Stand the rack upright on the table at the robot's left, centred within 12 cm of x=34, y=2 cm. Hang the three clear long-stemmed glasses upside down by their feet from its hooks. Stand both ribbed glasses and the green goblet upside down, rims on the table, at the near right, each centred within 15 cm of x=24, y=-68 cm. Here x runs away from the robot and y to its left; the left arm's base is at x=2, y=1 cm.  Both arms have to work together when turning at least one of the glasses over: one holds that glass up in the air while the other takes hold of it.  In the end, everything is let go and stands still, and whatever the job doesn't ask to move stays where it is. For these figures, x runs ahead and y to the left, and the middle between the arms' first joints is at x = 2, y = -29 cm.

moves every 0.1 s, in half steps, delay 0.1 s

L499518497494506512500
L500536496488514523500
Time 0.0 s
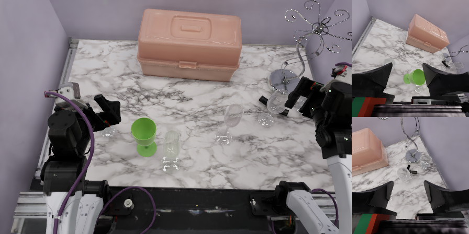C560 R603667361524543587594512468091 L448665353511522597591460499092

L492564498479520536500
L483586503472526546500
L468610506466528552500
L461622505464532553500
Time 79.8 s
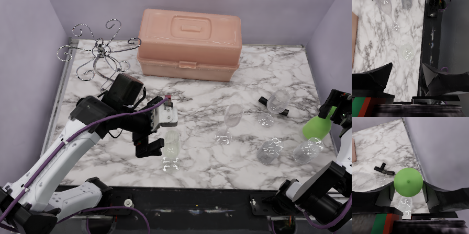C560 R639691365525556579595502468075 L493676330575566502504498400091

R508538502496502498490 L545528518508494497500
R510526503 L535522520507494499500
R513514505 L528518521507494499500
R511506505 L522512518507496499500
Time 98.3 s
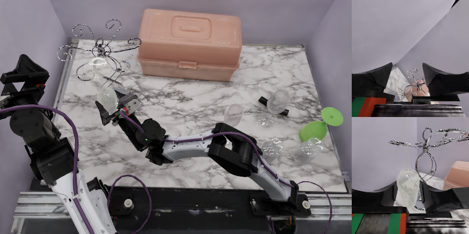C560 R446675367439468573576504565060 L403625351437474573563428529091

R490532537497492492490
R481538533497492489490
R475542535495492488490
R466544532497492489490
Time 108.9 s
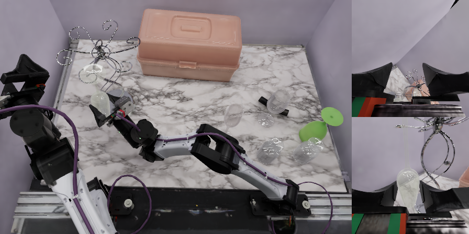C560 R437687371434463565568506573060 L403625351437474573563428529091

R498490499
R498490499
R499490497
R499490497
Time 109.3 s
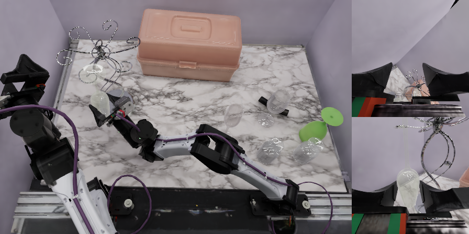C560 R437687371434463565568506573060 L403625351437474573563428529091

R499492497
R501492498
R500492500
R500492500
R500494500
R500494500
R500496500
hold
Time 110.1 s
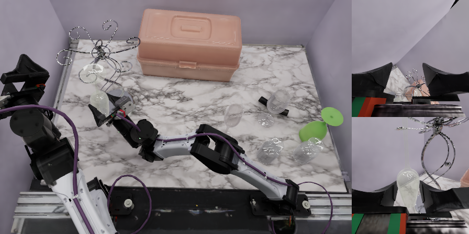C560 R436687371434462564568507573060 L403625351437474573563428529091

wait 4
R500500500500500500522
R500500500500500500522
R500500500500500500521
R500510500
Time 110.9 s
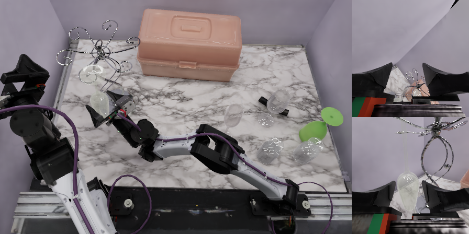C560 R437684371435459564567508574080 L403625351437474573563428529091

R497520501497500492500
R497520501497500492500
R497520501497500492500
R497520501497500492500
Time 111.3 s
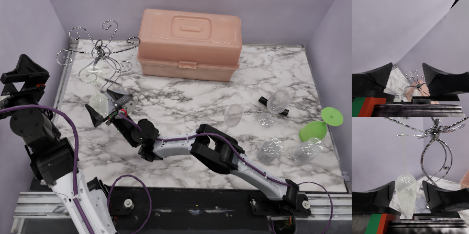C560 R437684371435459564567508574081 L403625351437474573563428529091

R497518501497500492500
R514508487498500499500
R528498472502502505500
R553494453501502507500
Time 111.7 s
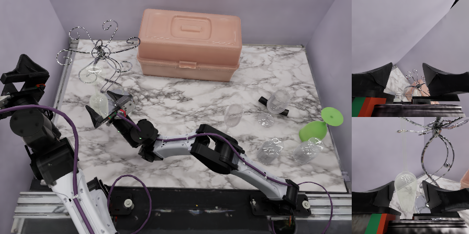C560 R437688370434462564568507573081 L403625351437474573563428529091

R571464435504502513500
R575454433498504508511
R571446440494508504511
R586432477482518495508
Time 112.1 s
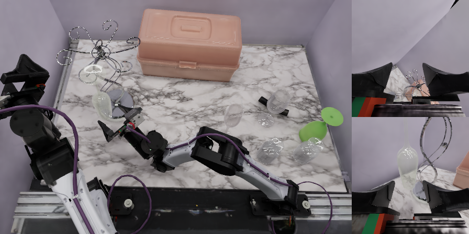C560 R445698363430471565567504574087 L403625351437474573563428529091

R605432511472528488500
R631424534465536484500
R646418544464542486500
R662432547463544485500
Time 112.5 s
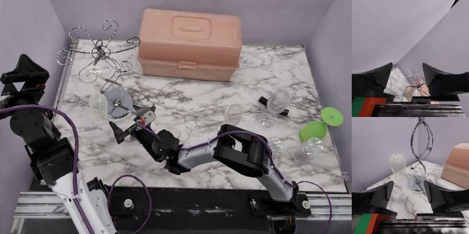C560 R459690361434484574574506567091 L403625351437474573563428529091

R673456548463546484500
R677482541462546483500
R679494536462546483500
R679498529464548486500
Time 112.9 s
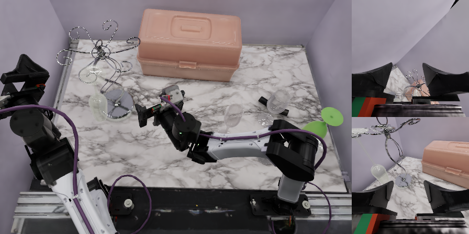C560 R483678367450499587586511550091 L403625351437474573563428529091

R682496526465548489500
R682496522468550493500
R684496518470550493500
R684498514471550496500
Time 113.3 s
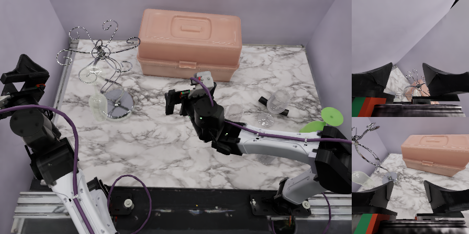C560 R508672372469514594595515529091 L403625351437474573563428529091

R683500506472550497500
R682504499474552498500
R682506492476554499500
R679510484477554497500
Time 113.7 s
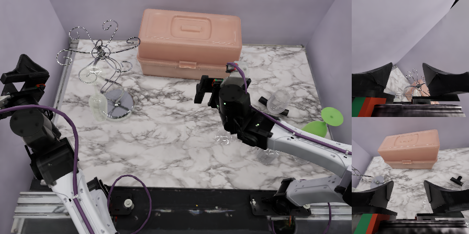C560 R534669375491524597598519505091 L403625351437474573563428529091

R679510479479554498500
R674518472479554496500
R669524468482554495500
R658540469481552493500
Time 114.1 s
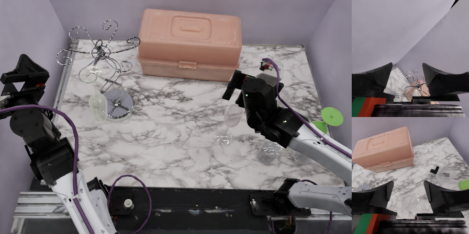C560 R560669373514534593596519479091 L403625351437474573563428529091

R647558472480550487500
R627578480476544485500
R607586488475538483500
R582578493479530485500
